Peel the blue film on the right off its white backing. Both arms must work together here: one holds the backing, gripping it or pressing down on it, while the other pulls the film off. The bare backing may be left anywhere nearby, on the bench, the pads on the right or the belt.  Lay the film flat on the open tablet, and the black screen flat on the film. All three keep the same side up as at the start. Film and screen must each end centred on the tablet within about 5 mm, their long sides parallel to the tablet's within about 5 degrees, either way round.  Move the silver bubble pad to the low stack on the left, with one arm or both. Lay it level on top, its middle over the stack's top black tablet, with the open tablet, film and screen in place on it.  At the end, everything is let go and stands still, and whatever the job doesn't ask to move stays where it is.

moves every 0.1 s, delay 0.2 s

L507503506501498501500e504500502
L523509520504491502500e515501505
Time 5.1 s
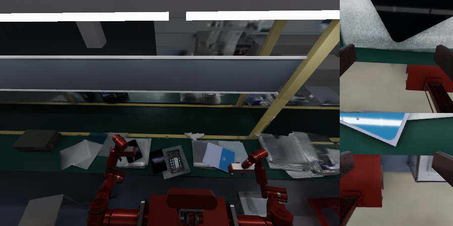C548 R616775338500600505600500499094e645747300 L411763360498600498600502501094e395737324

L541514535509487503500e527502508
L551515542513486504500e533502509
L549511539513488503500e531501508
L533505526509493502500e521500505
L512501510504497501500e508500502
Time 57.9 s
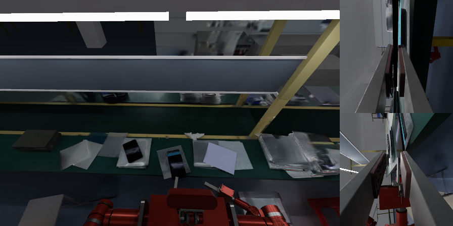C548 R556769321416514553512599492017e652749221 L507781334518501598500600499012e433765233

hold
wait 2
L502500494
L503500488
L503500486
L504500486
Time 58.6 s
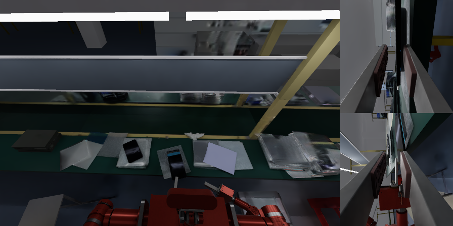C548 R556769321416514553512599492017e652749221 L507781332518501598499600499018e433764232

L503500489
L507501497499500500482
L512502502498500500482
L514502503
L514502503498500500500
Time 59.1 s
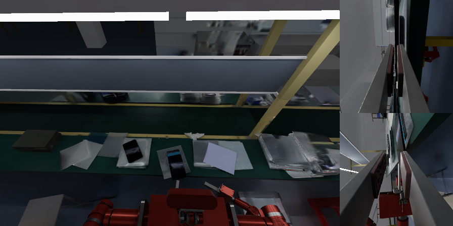C548 R556769321416514553512599492017e652749221 L510781328518502598500600498000e435763230

L508501503e510496498
L503500501
hold
L498500506
L497500512
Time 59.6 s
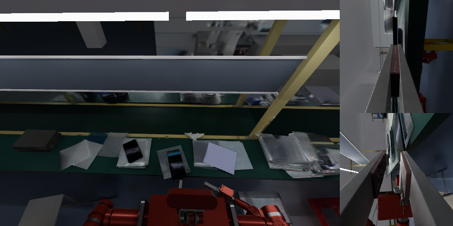C548 R556769321416514553512599492017e652749221 L515781329518504598500600496000e440762231

L497499514
L497500513
L496500514
L496500513
L497500513
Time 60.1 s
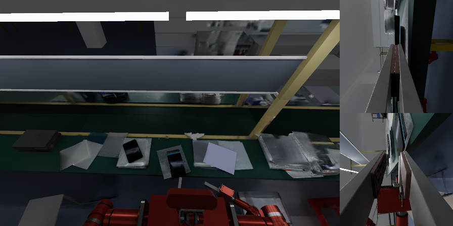C548 R556769321416514553512599492017e652749221 L514781335518504598500600496000e440763233

L497500513
L497500512
L498500508
L498500506e496504508
L498500505e495504509
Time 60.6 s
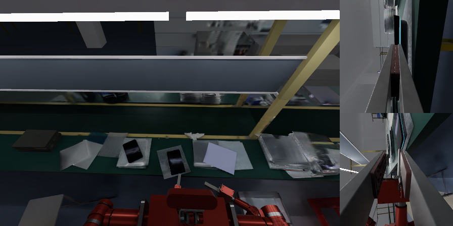C548 R556769321416514553512599492017e652749221 L513781341518504598500600496000e439764237

L498500505
L499500504
L500500503
hold
hold
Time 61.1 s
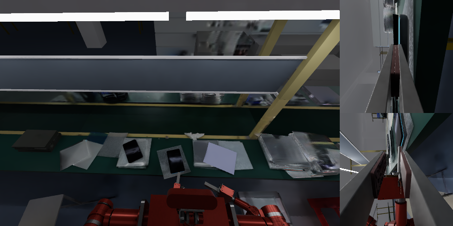C548 R556769321416514553512599492017e652749221 L512781344518504598500600496000e439765239

hold
L500499497
L501498495
L502498494
L501498496
L501495495500500500522
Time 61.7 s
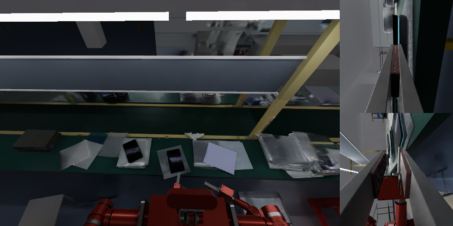C548 R556769321416514553512599492017e652749221 L512781342518504598499600496000e439765238

L502491493500500500522
L502489491500500500512
L502491492
L501496496
hold
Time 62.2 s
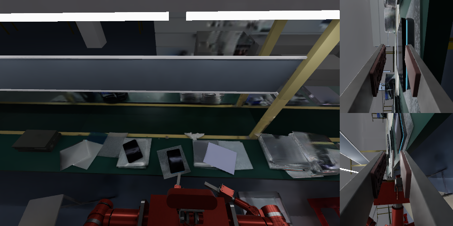C548 R556769321416514553512599492017e652749221 L512777339518504598499600496022e438764235

hold
hold
L500500498501502500500e493502500
L497501492504508499500e474507501
L494504485506515498500e452510502
L492506480507520500500e438510505
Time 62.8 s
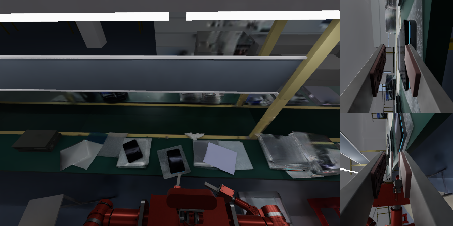C548 R556769321416514553512599492017e652749221 L512777337523502597501600498022e432764235

L490507477506521501500e435506509
L490508479504518502500e444501510
L493506486502512502500e464499507
L497502495501505501500e485499503
hold
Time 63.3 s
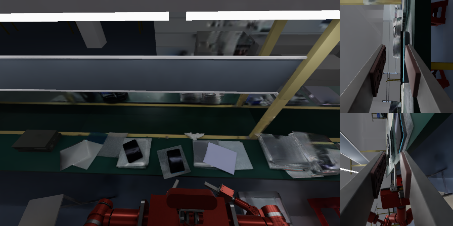C548 R556769321416514553512599492017e652749221 L508780327552494585502600506022e409767238

hold
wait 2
L479506504497492499500e500497489
L437517508493478499500e501490471
L428520504493475501500e501488467
L464511499496487501500e501493483
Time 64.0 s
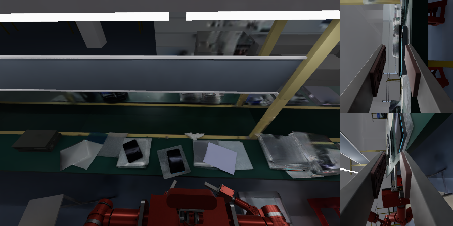C548 R556769321416514553512599492017e652749221 L496783329540497591501600503022e406766236

L493502499
hold
hold
hold
hold
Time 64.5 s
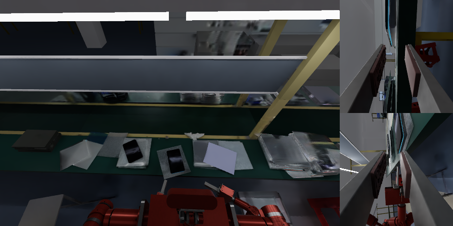C548 R556769321416514553512599492017e652749221 L486786330529501596500600499022e406764231

L502501509e503503506
L507501526e509508516
L508500530e511508517
L503499516e506504509
L501499504
L500500500
hold
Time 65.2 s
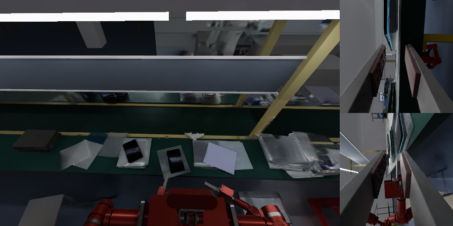C548 R556769321416514553512599492017e652749221 L489785338529500596500600500022e409766235

hold
L500500500500500500478
L500500500500500500478
L500500500500500500493
hold
hold
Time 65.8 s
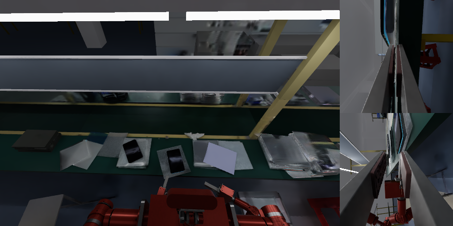C548 R556769321416514553512599492017e652749221 L489786338529501596500600499001e409766235

hold
L500498500
L500496500
L500495500
L500495500
L500491500
L500487500
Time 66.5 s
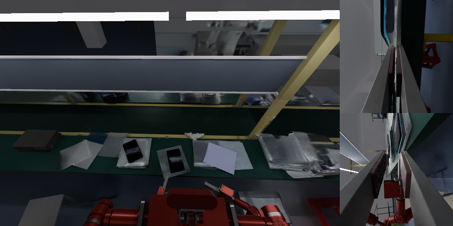C548 R556769321416514553512599492017e652749221 L489784338529502596500600498001e409766233

L500486500
L499486500
L500485500
L500485500
L500486500
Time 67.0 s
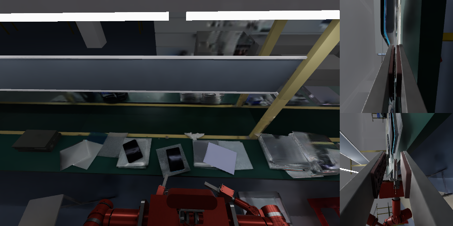C548 R556769321416514553512599492017e652749221 L488777339529502596499600499001e409764230

L500492500e505496491
L500491500e505496491
L500487500
L499486500
L500486500
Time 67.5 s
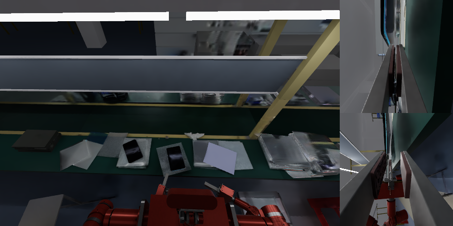C548 R556769321416514553512599492017e652749221 L488771338529501596500600499001e411763226

L500486500
L500485500
L500485500
L500492500
hold
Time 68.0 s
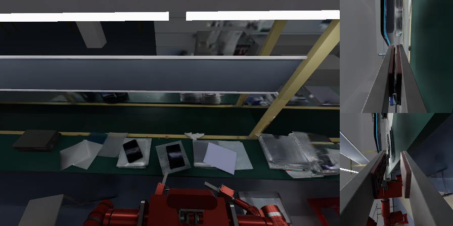C548 R556769321416514553512599492017e652749221 L488764339529501596499600499001e413761223

hold
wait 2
L499500499e494501502
L495501497501502499500e484503507
L489503495502503498500e470503512
L482505495503504498500e458503519
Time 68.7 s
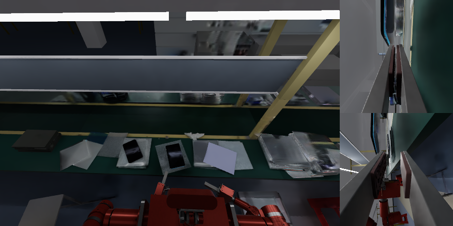C548 R556769321416514553512599492017e652749221 L488763338530501595501600499001e409761225

L476506495503505498500e447501526
L470506497502505498500e440497533
L464506500502505499500e436490539
L457505504502505499500e435482543
L452502508502504500500e436474546
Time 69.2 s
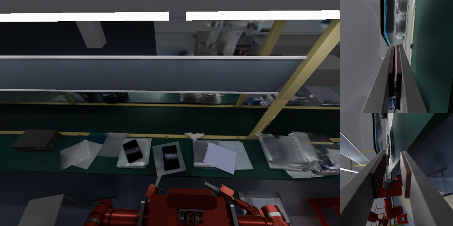C548 R556769321416514553512599492017e652749221 L474767337538495593506600503001e384759239

L449499512502503501500e441467546
L448495515502502502500e447462544
L450491517502501502500e455459540
L454489516502501502500e464459534
L461488514502500503500e472463527
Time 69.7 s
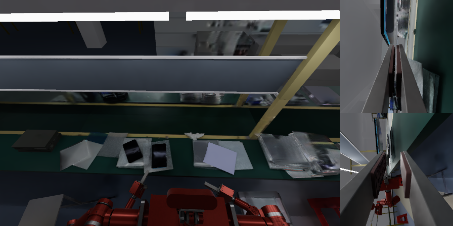C548 R556769321416514553512599492017e652749221 L448765344542493590506600505001e357744261

L471489512e481471520
L482493508e490482512
L492497503e496493505
L498500501
L499500501
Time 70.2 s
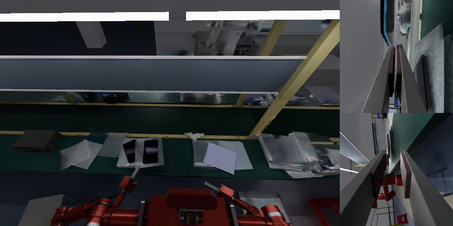C548 R556769321416514553512599492017e652749221 L436761349543493590504600506001e347731271

hold
L498500500
hold
hold
hold
L489503502499499501500e497494501
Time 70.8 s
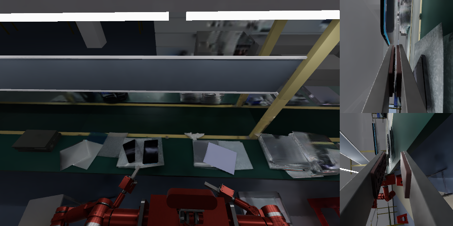C548 R556769321416514553512599492017e652749221 L436762349543493590504600506001e346728272

L463510507496495501500e489479504
L437512512494492502500e483463509
L425507514495491502500e482454513
L432500513497492502500e486458514
L455497509499495502500e492472510
L482498504e497488504
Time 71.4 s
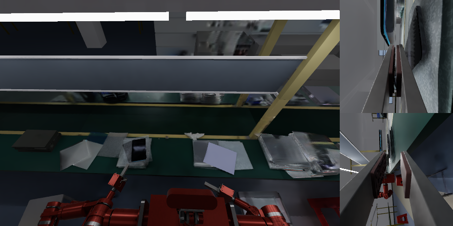C548 R556769321416514553512599492017e652749221 L406765355531501595501600499001e341716276

L497500501
hold
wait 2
L500509500e502508496
L500528500e506524490
L500532500e508528489
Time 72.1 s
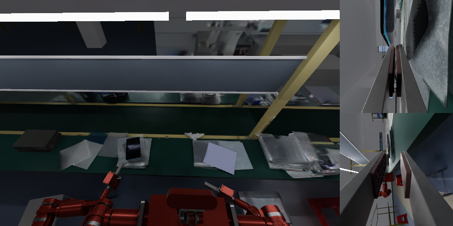C548 R556769321416514553512599492017e652749221 L401766357529501596500600499001e340712277

L501515500e504514494
L500503500
hold
hold
hold
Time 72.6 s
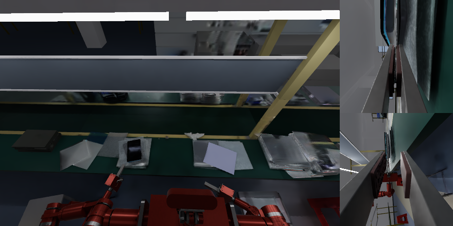C548 R556769321416514553512599492017e652749221 L401774356529501596499600499001e341719274

L500500500499500500514
L500500500500500500510
hold
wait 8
L496500486e498496498
L490499460e496491495
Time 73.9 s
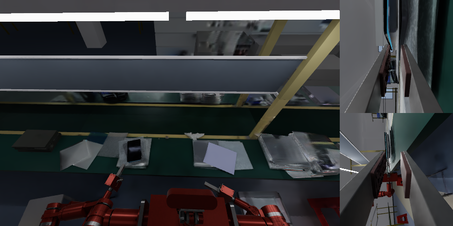C548 R556769321416514553512599492017e652749221 L402774356529501596500600499012e341718274

L489498456e496490495
L494499477e498494497
L499500495
hold
hold
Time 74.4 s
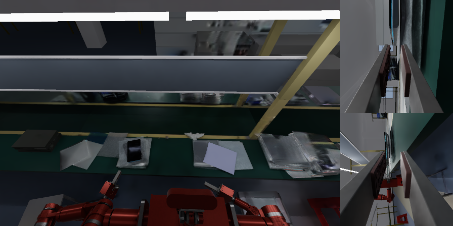C548 R556769321416514553512599492017e652749221 L397773343529500596500600500012e340716272

hold
hold
hold
hold
hold
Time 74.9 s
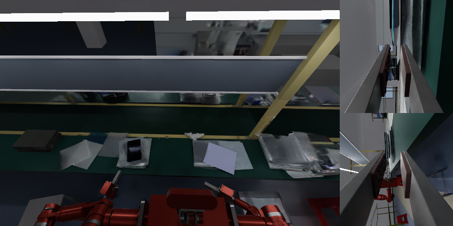C548 R556769321416514553512599492017e652749221 L397773343529500596500600499012e340716272

hold
hold
hold
hold
hold
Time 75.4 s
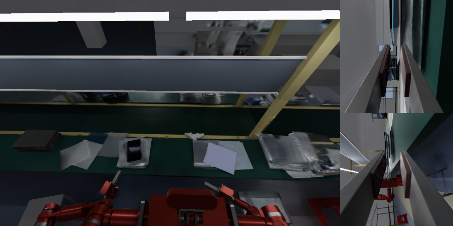C548 R556769321416514553512599492017e652749221 L397773343529500596500600499012e340716272

hold
hold
hold
hold
hold
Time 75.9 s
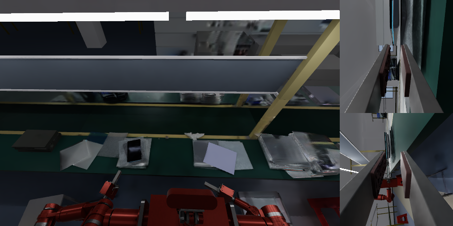C548 R556769321416514553512599492017e652749221 L397773343529500596500600499012e340716272

done
